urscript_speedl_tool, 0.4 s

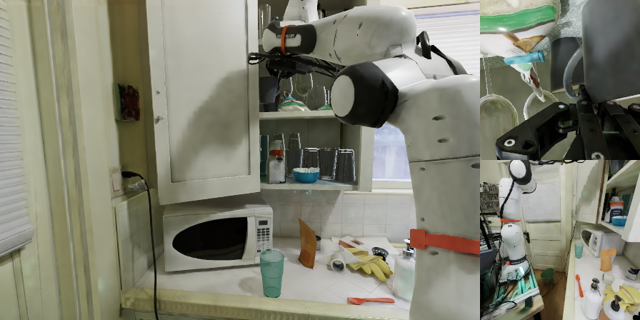R 162 -230 1005, -9 50 86, -98 -22 2, 8. Camera 569, 0 10 99, 100 2 0

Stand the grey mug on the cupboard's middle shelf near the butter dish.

speedl(in_tool([0.037, 0.008, 0.046, 0.00, 0.00, 0.00]), a=5)
rq_move(255)
